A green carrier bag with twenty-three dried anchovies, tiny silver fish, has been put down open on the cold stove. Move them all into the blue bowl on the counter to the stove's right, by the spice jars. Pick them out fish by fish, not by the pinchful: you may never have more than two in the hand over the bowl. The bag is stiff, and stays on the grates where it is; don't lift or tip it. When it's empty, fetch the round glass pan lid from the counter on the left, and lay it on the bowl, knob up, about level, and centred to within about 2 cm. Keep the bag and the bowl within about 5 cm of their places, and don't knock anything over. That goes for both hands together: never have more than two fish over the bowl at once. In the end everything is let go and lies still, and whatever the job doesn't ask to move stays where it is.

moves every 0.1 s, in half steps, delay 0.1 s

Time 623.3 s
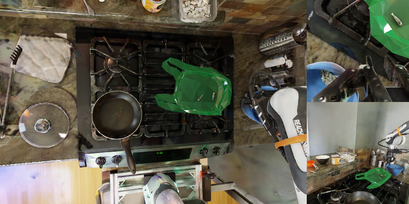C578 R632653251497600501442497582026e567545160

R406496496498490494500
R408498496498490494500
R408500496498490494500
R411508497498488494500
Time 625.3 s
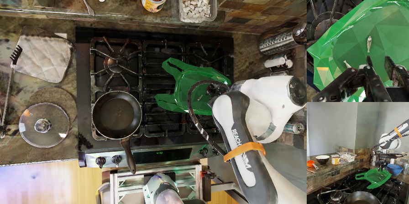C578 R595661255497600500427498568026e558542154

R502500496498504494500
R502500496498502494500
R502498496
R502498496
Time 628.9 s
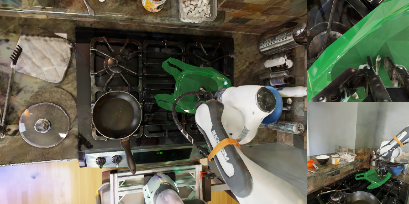C578 R593677251500600500429500571026e560544159

R503506508
R503502508
R503498508
R501498504
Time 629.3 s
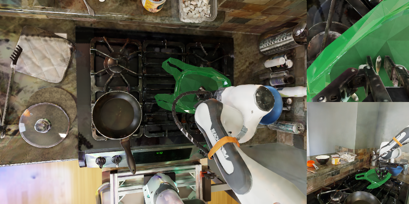C578 R593678251500600500430500571026e560544160

hold
hold
hold
hold
R499498498500500500474
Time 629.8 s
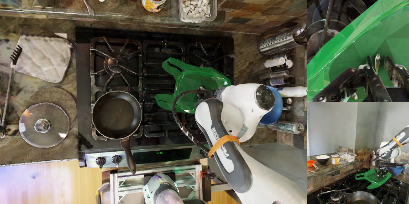C578 R593678252500600500430500571026e561544160

R499498498500500500474
R501498497500500500477
R501498497500500500486
R501498497500500500492
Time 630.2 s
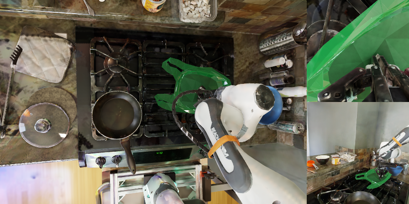C578 R593678252500600500430500571007e560544160

R501498497500500500493
R501498497500500500493
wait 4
R499490498
R499480498
R498456497
R499436496
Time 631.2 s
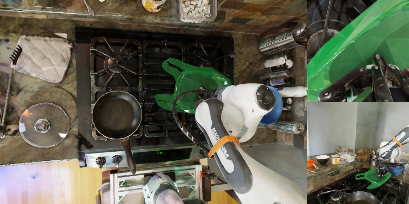C578 R593677252500600500430500571007e560544159

R508410497
R517394496
R537394494
R552400492
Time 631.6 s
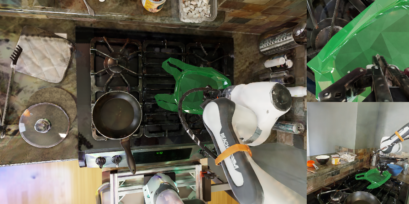C578 R594665252500600500430500572007e558542154

R543434493
R528466496
R509492499
hold
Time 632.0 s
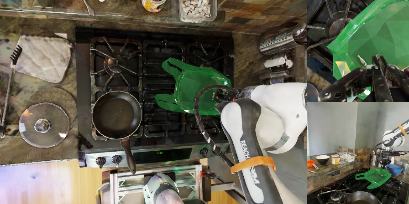C578 R600654251501600500431500573007e557541149

R498504501
R499504503
R501502504
R501502504
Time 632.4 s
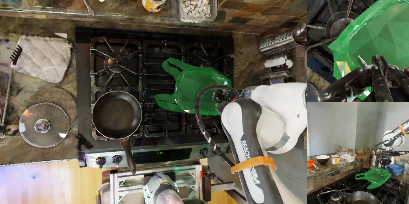C578 R600654250501600500430501571007e557541149

R499502506
R497500507
R496500505
hold
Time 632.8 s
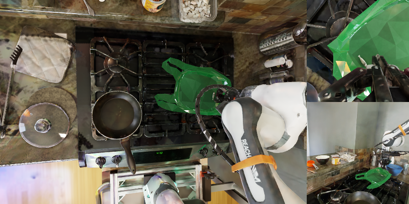C578 R601655251500600500429501571007e557541149

hold
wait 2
R513498498501508502493
R528496498501512502493
R555494497501516502493
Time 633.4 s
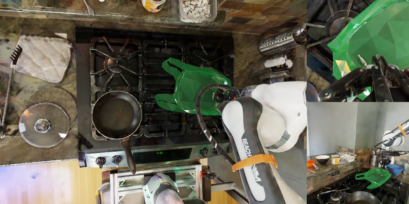C578 R601654251500600500430500571007e558541150

R574494496501518502493
R590494495498520501493
R596496496498520501493
R599498496498518501493
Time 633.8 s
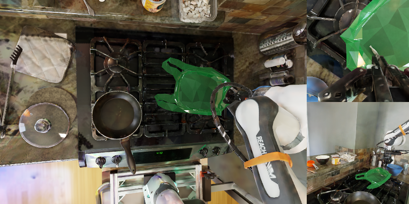C578 R612653250500600500436500577007e560542151

R598500499500518500493
R598502499500516500493
R598502499501516502493
R598502499499514503493
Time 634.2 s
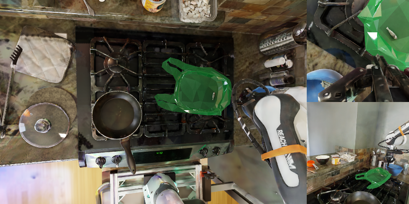C578 R627653248501600500444500583007e564543155

R598500499499516503493
R599500501499516503493
R600502503501516502493
R600502503501514502493
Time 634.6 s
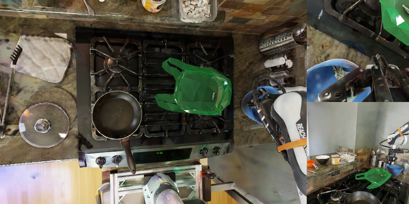C578 R641652247500600499451501587007e569545160

R600502503501514502493
R600502503501516502493
R600502503501516502493
R602510501501516502493
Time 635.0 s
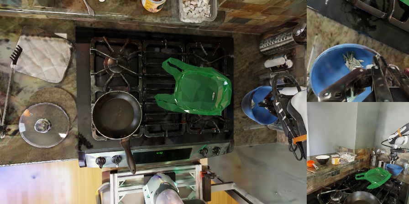C578 R655652246501600499458501591007e575549165

R602516501501516502493
R598532502502516503493
R594544504502514503493
R583562505501512502493
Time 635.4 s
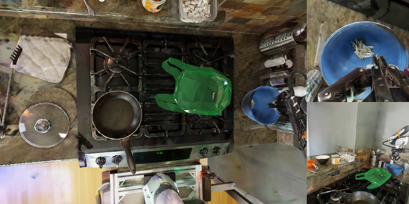C578 R669654245500600499466501594007e581553170

R573574504501508502493
R555586507
R544590509
R536566510
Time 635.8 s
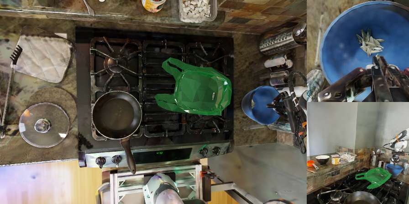C578 R678665244499600498470502595007e588560176

R526560509
R521550510506500498493
R516546509506500498493
R516540509506500498493
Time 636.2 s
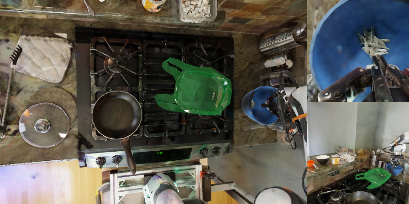C578 R680675244498600497470503595007e591564179

R514536507506500498493
R513532508508500497493
R513528508508502497493
R510524508508502497493
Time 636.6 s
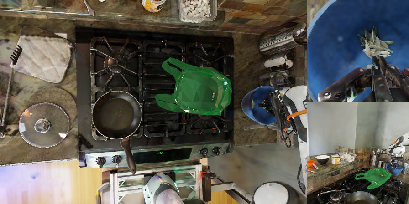C578 R680680245499600497470503595007e593566181

R509524506507502500493
R509522506507502500493
R509522506506500498493
R511516505508500497493
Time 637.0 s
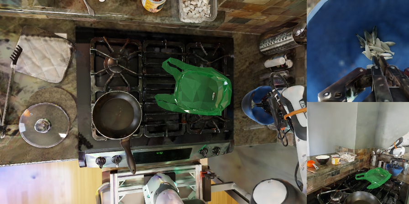C578 R680683245498600497470503595007e593567182

R509510506508500497493
R509506506508500497540
R508504504506502498540
R508504504507502500540
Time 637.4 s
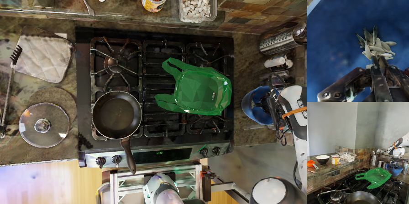C578 R680684245499600497470503595013e594568182

R508504504507502500533
R507504503506500498524
R504502499504500499515
R499502498502500499506
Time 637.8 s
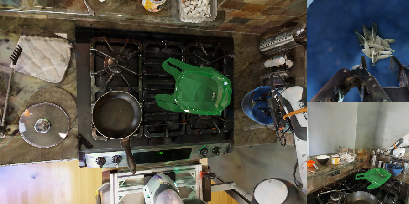C578 R682684246499600499470501595047e595568182

R494502499
R494500499
R494500499
R496498498
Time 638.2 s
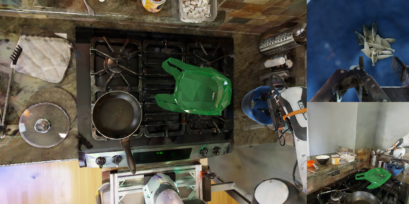C578 R682685246499600500470500595050e595568181

R498496497
R499496498
R499496498
R499496498
R499496498
R499496498
R499496498
R498498497
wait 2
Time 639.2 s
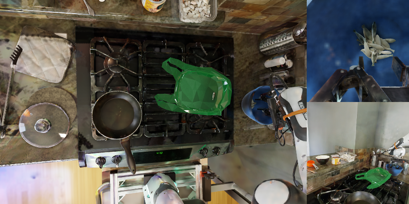C578 R682685246500600500470500595050e595568181

hold
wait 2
R502484499
R501470502
R500430500
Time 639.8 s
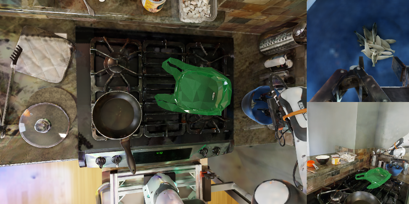C578 R682684245500600500470500595050e594567181

R497396499
R483372497498506504500
R473360499497512502500
R457378500496516501500
